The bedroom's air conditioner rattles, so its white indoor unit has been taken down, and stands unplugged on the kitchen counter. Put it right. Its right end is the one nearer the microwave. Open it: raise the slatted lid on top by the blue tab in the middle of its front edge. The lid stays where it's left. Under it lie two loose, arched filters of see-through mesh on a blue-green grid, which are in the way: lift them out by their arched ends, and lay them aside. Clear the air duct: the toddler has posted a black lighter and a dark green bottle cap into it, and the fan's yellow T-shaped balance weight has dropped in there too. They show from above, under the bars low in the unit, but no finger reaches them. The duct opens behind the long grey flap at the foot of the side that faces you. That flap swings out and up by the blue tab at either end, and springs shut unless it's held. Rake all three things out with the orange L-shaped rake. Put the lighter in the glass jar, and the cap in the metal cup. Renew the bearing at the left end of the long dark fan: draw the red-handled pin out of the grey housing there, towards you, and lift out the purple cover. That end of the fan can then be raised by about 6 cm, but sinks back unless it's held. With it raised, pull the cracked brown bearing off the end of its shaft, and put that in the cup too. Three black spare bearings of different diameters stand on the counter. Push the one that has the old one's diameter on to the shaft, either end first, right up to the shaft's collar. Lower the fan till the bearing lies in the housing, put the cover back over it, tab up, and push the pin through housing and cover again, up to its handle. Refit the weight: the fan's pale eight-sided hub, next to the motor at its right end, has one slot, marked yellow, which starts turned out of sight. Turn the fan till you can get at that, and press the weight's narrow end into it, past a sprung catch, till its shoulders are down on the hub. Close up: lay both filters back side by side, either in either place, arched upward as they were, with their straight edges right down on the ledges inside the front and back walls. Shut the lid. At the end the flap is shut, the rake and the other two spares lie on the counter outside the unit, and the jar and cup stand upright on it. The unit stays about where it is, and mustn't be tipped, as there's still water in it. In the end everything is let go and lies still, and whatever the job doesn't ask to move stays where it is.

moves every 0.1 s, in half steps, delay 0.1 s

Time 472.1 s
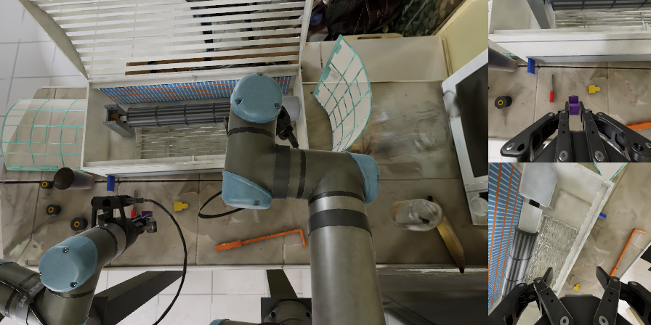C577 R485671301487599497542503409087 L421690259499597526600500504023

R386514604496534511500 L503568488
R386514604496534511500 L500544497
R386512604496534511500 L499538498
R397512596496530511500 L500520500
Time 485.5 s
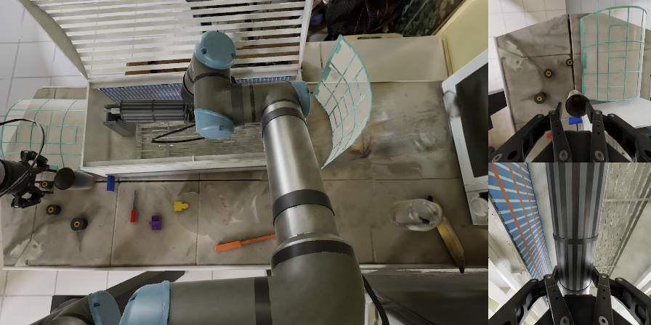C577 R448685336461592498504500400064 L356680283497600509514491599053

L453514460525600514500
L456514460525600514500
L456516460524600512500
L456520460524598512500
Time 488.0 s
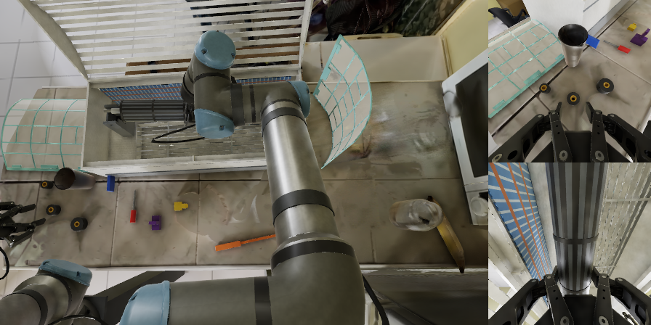C577 R448685336461592498504500400064 L336701263536587534568500427053

L517542517
L514534512
L508516507
L505506504
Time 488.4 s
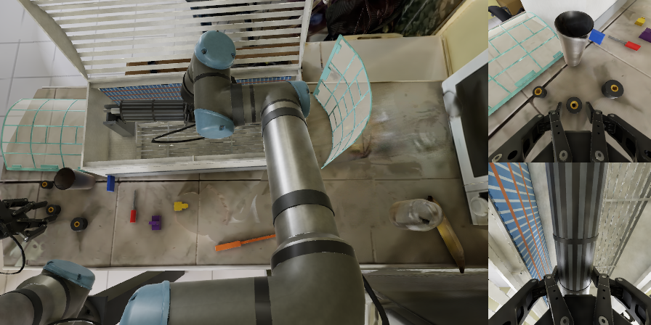C577 R448685336461592498504500400064 L339708266536587534568500427053

L500500500502500499460
L498500501502500499460
L498500501500500500460
L500500500499500498464
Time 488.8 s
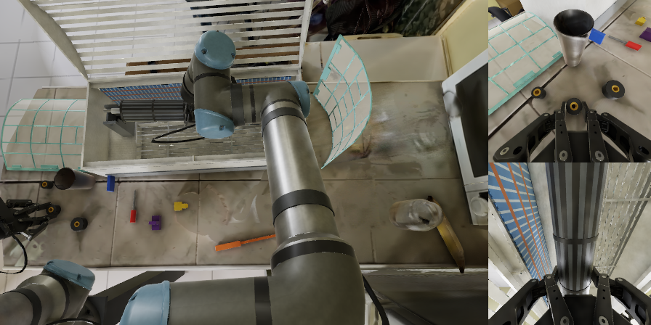C577 R448685336461592498504500400064 L339709266537587534568500427035

L500500500500500500466
L498500501500500500466
L498500501500500500466
L500486500
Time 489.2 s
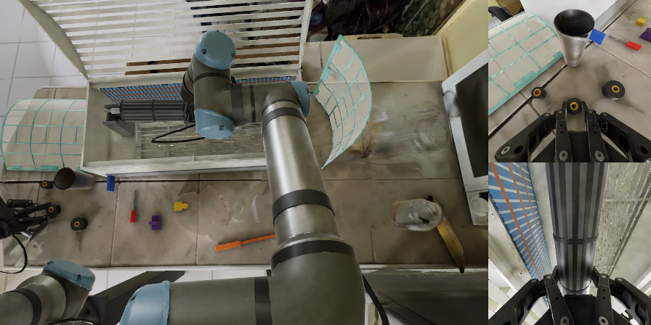C577 R448685336461592498504500400064 L339709266537587534568500427034

L502472499
L501436504489486496490
L503410508478472491490
L512390523458450484490
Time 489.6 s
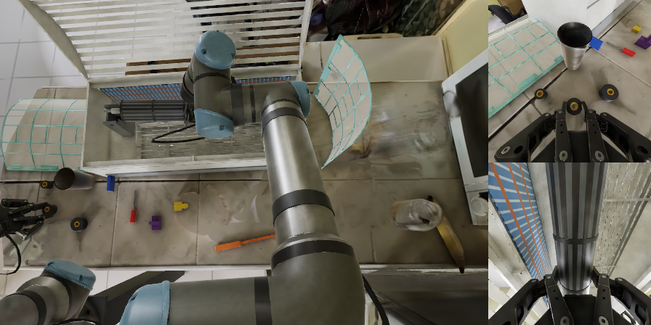C577 R448685336461592498504500400064 L339702266537587532571496430034

L523390535447438479490
L536400558438430476490
L544410570439430475490
L553426585438430473490
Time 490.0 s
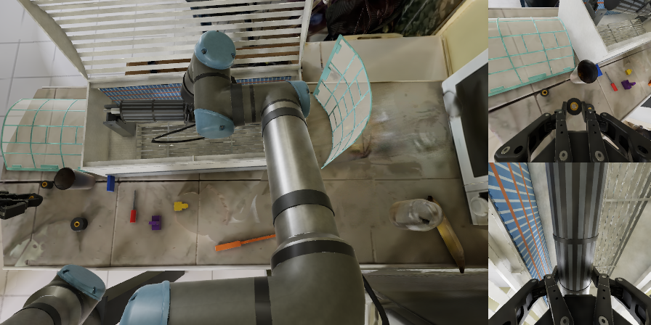C577 R448685336461592498504500400064 L344682274539590517589467468034

L556434590438430473490
L561448597438430473490
L562454598439430475490
L568464602439428475490
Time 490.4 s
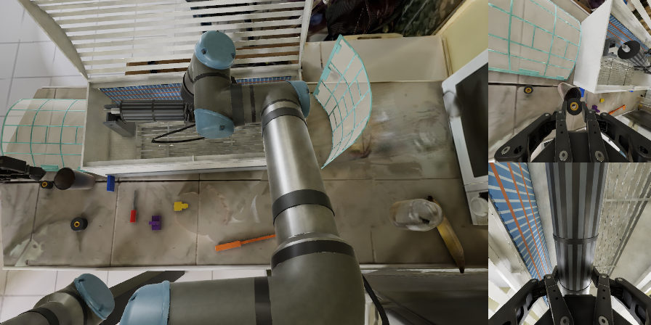C577 R448685336461592498504500400064 L354671290550586502583451525034

L567468605439428475490
L570476605439428475490
L568480606439430475490
L571488607438430473490
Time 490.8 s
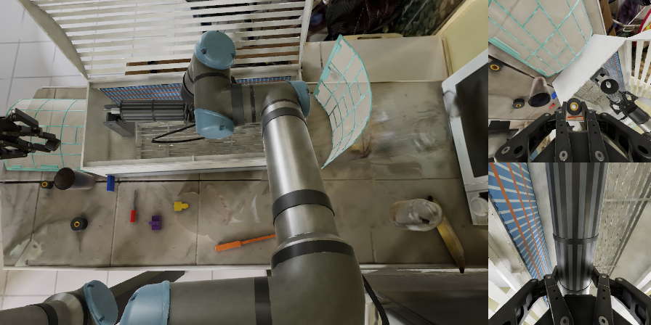C577 R448685336461592498504500400064 L366665309564577497552460575034

L571494607438430473490
L565504591446438478490
L559512576453446480490
L540514550468462487490
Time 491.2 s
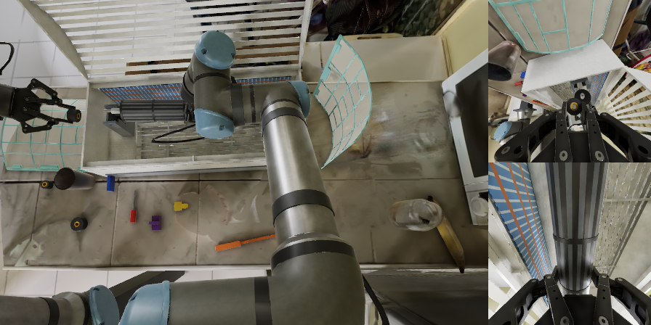C577 R448685336461592498504500400064 L378664327576565500510488599034

L528512534478474491490
L512506513492490496490
L506504505
hold
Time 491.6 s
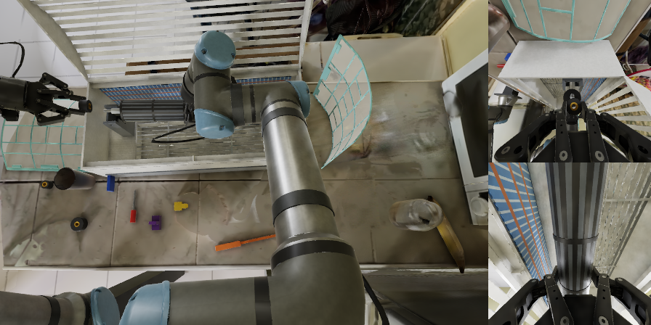C577 R448685336461592498504500400064 L383666333579561504495500600034

hold
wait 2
L503516500
L506530501
L512542499
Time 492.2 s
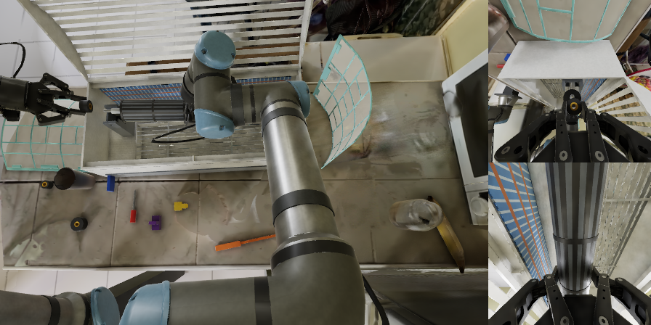C577 R448685336461592498504500400064 L383667333579561504495500600034

L516544498
L519530499
L520516500
L513502501
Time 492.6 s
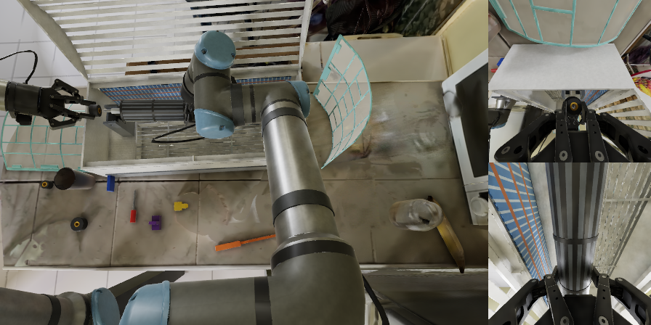C577 R448685336461592498504500400064 L385674333579561504495500600034

L507502500
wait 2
L507502500
L512502499
L517502500
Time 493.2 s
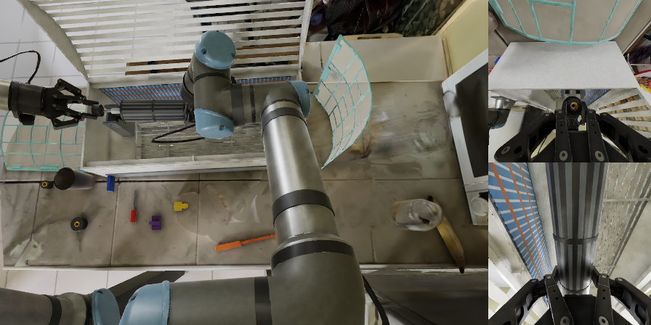C577 R448685336461592498504500400064 L387674333579561504495500600034

L514502499
L514500499
L512500499
L513500501
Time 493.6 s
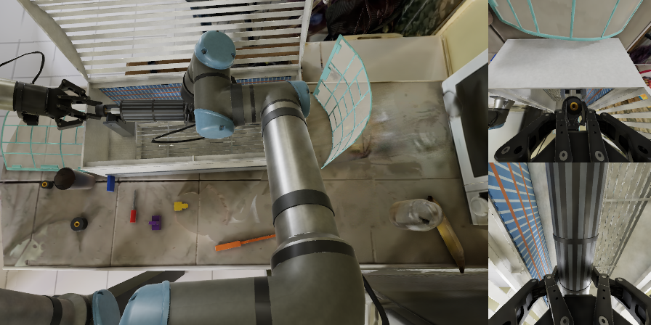C577 R448685336461592498504500400064 L389675333579561504495500600034

L510500500
L510500500
L507498500
L507498500
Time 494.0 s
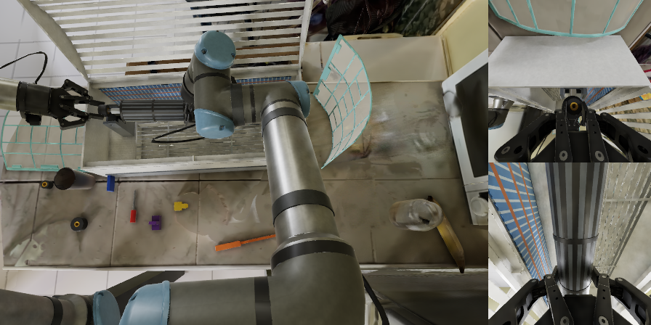C577 R448685336461592498504500400064 L391675333579561504495500600034

L507498500
L507500500
L507500500
L507500500
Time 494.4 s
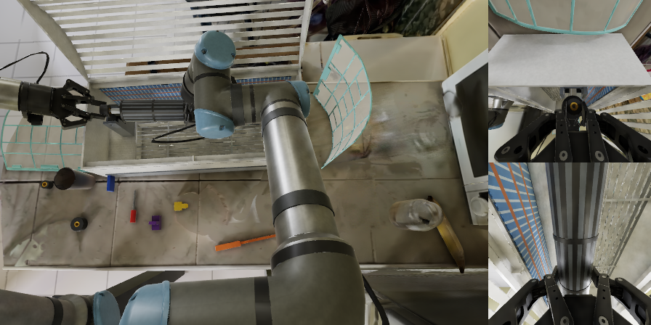C577 R448685336461592498504500400064 L392675333579561504495500600034

L510498500
L507498500
L507498500
L504500499
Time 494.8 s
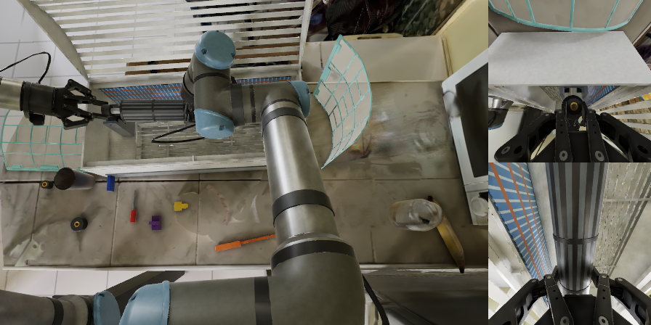C577 R448685336461592498504500400064 L393675333579561504495500600034

L507500500
L507500500
L510500500
L500500500
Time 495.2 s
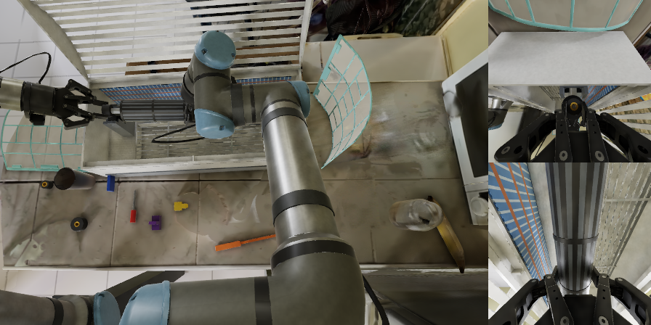C577 R448685336461592498504500400064 L393675333579561504495500600034

hold
hold
hold
hold
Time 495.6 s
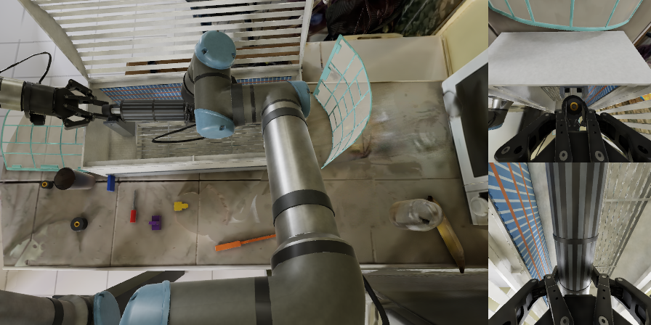C577 R448685336461592498504500400064 L393675333579561504495500600034

L501500502
L503500500
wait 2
L503500500500500500520
L503500500500500500520
L492490499500500500520
L480478497500500500515
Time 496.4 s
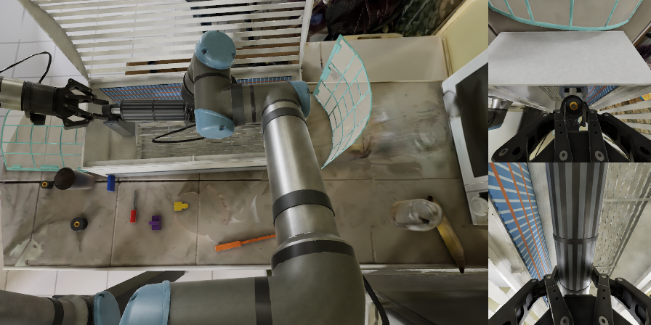C577 R448685336461592498504500400064 L393675334579561504495500600045

L468462494501502502493
L466454491504504505491
R497506500499500496490 L491466457513520515491
R497514500500500493490 L516480431522534523500
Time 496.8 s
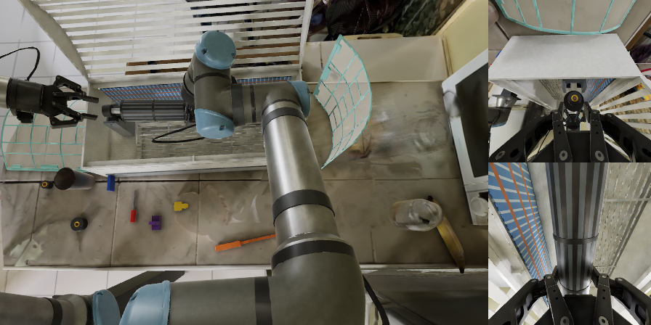C577 R448685336461592498504500400064 L389669332578562503497499600045

R497522500500500490490 L545502392532550536500
R497524500500498490490 L551514378538558542500
R497524500500498490490 L558526363540562545500
R497522500500498490490 L558532366540564545500
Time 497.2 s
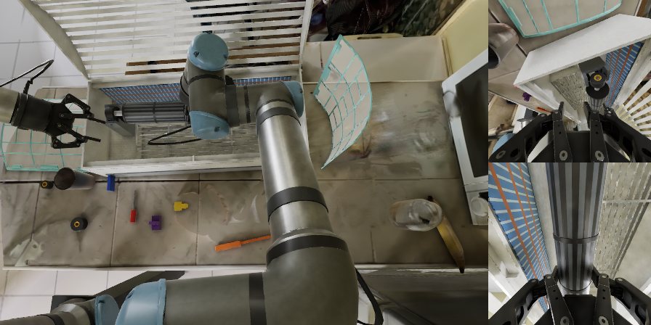C577 R448689336467594499504500400064 L396670313562578495530482594045

R498520501501500492490 L556536367539562543500
R498518501500500493490 L556536370540564545500
R498516501501500494490 L556540370540564545500
R500516500501500494490 L556540370540564545500
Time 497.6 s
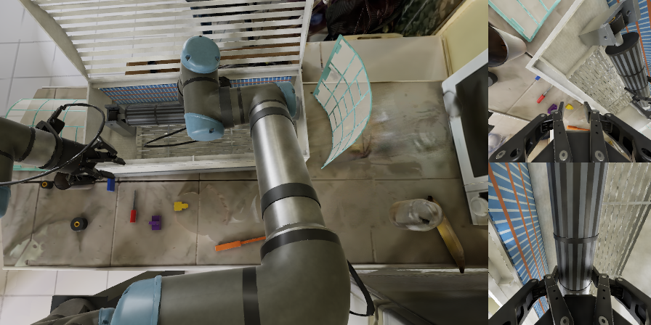C577 R448692336471596499504500400064 L406677289536593497570475567045

R498510501 L554546371539562543500
R497506500 L553548374539562543500
R497502500499500498523 L548552390537556540500
R497502500499500498523 L543552404533552538500
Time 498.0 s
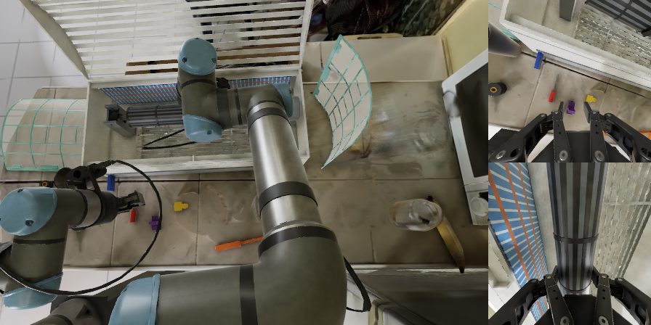C577 R448693336473596499504500400064 L416685265510599513595486529045

R497502500500500500523 L528540437523536525500
R500504500500500500517 L519530459516526518500
R503504500500500500505 L507514485508510507500
L504506492502504503500
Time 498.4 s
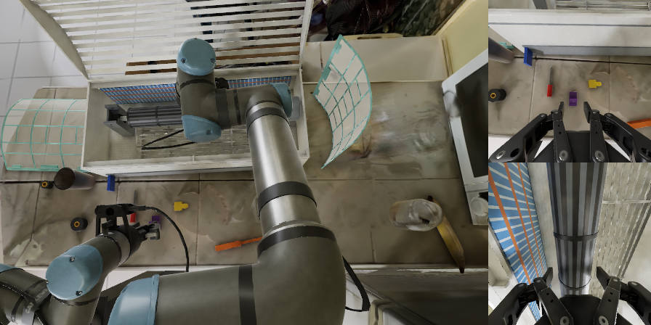C577 R447693336473596499504500400087 L422692254499597526600499506045

hold
hold
hold
hold
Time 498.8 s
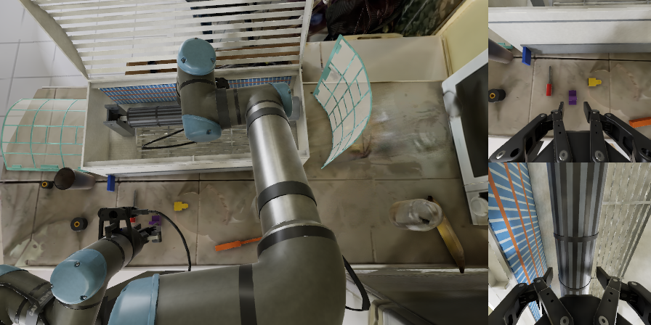C577 R447693336474596499504500400087 L422693253499597526600500505045

hold
L498514504
L498528507
L497548510
L498554511
L498550511
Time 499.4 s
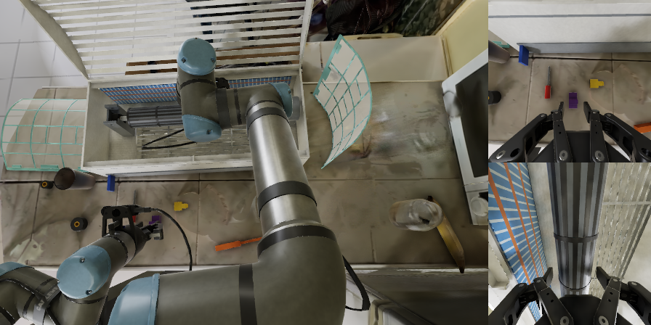C577 R448693336474596499504500400087 L422698255499596526600500505045

L499538508
L500520503
L500510500
L499502498498500501460
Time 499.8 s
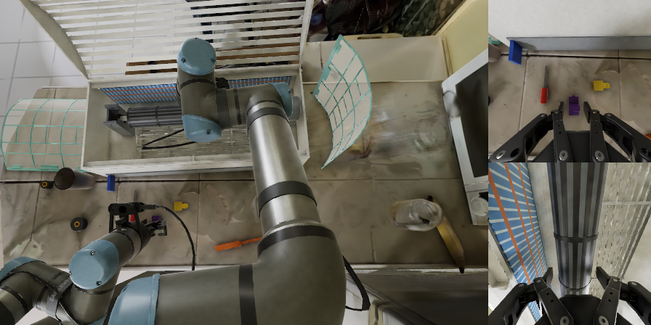C577 R448693336474596499504500400087 L422704257499596526600500505045

L499502498498500501460
L499502498498500501460
L502502499500500500471
L502502499500500500477
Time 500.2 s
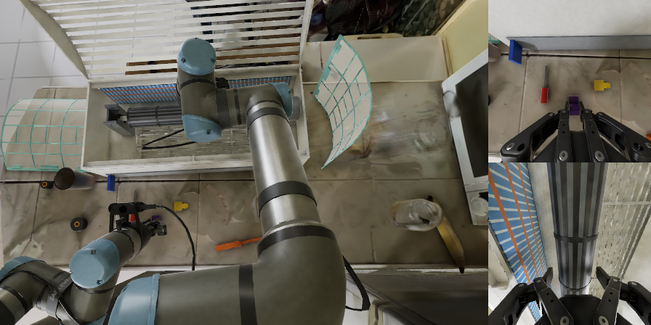C577 R448693336474596499504500400087 L421704257499597526600500505023

L502502499500500500477
L499502498500500500478
hold
R500486500 L499486498
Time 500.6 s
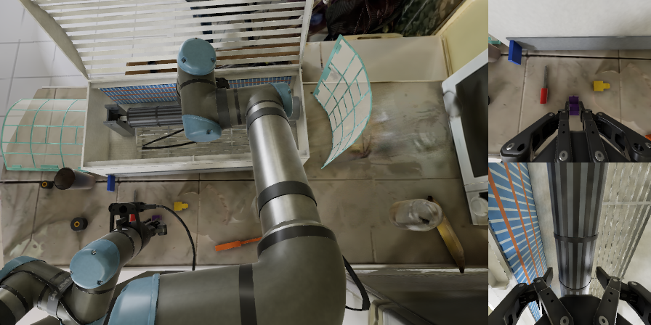C577 R448693336474596499504500400087 L422704257499596526600500505023

R500474500 L499472498
R502442499 L494432512
R502422499 L487406522
R524426482502492496460 L470388554498500501490
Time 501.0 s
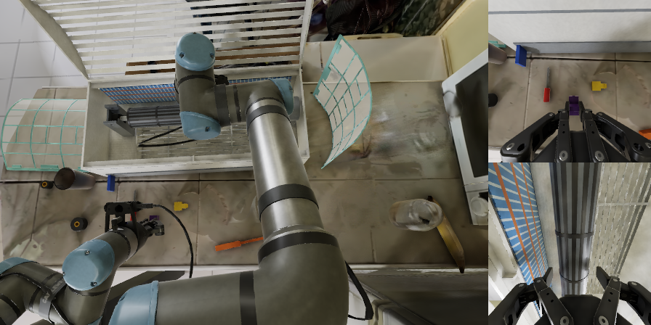C577 R448687336474596499504500400087 L421697258499597526600500505023

R544446465502484493460 L459394575
R577464439503474490462 L449408600497500500490
R594468426504468489477 L447416604
R609472415506464488491 L444428613497502500490
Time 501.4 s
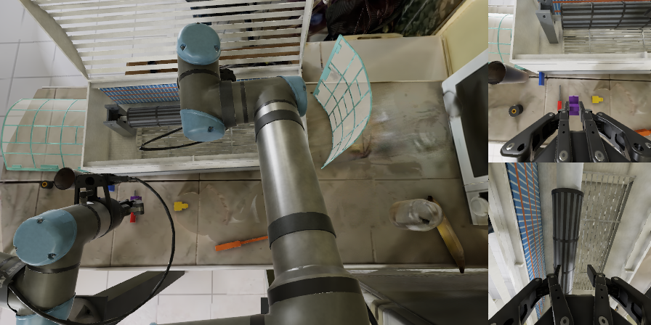C577 R457678329478598497516501401052 L414678272498597525600500505023

R610470414506462488500 L442434617
R609470412504462489500 L441448623496500501490
R610470414504462489500 L443456624
R610470414506462488500 L444474630496500498490
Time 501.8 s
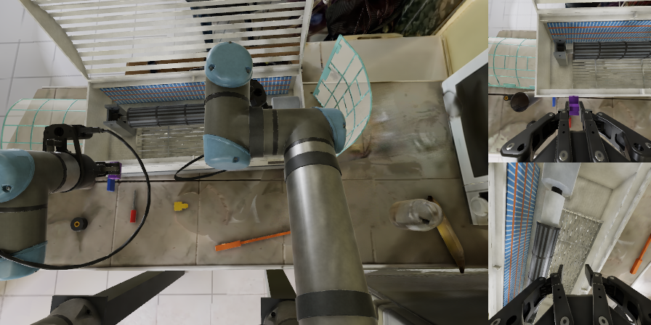C577 R477673313486599496539502408047 L403666294498597523600500505023

R610470414506462488500 L447486631
R608470413506462488500 L458510618497500500490
R608472413504464489500 L470524604
R596476424506468491500 L482528570
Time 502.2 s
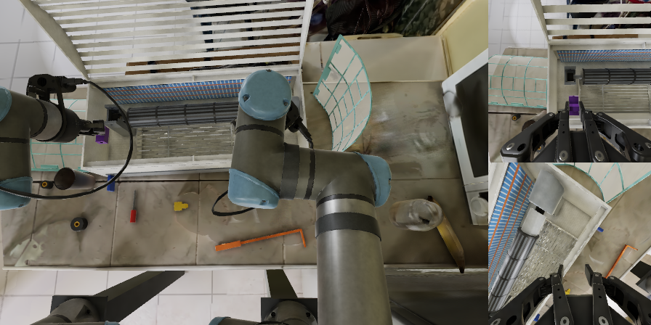C577 R497668297494600498560502420047 L394665317499598522600500505023

R586478432504472492500 L488522548497500500490
R558484454502480493500 L496512518
R539488469502486496500 L499506508
R515496487502494499500
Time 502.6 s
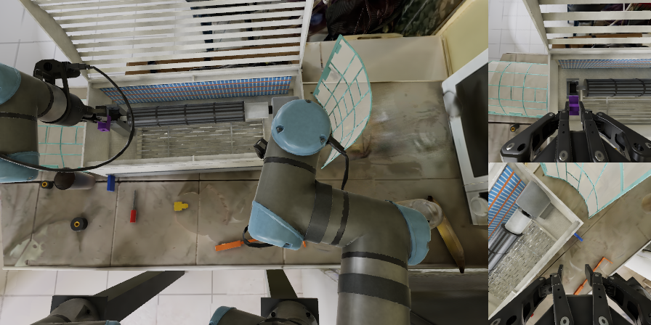C577 R512664286499600500572500431047 L393668325499598521600500505023

R507498492
R497500500
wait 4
L499500513494500499490
L498502524487500499490
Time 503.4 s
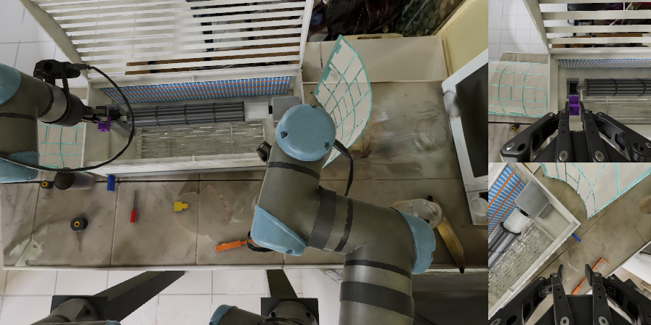C577 R513664285500600500574500432047 L393668325499598520600500505023

L498504544479500498490
L500506550473500500490
L499512546476500501490
L501518534480500500490
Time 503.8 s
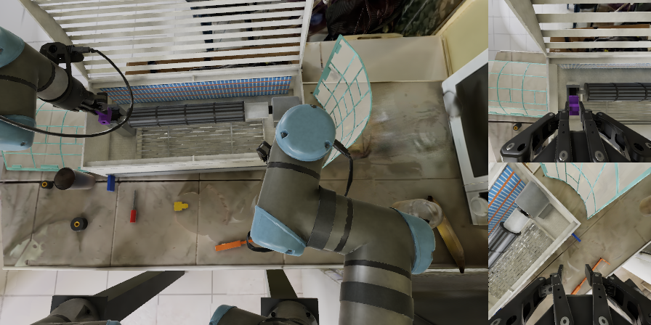C577 R513664285500600500574500432047 L392669331500600509600500505023

L500522517490500500490
L501522512
L500514503
L501508502
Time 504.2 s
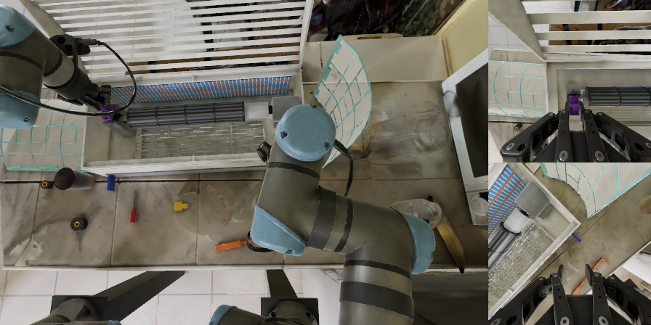C577 R513664285500600500574500432047 L392673335500600501600500505023

L500504500513500501490
L501506502526502501490
L502506496536502501490
L502506493536500501490
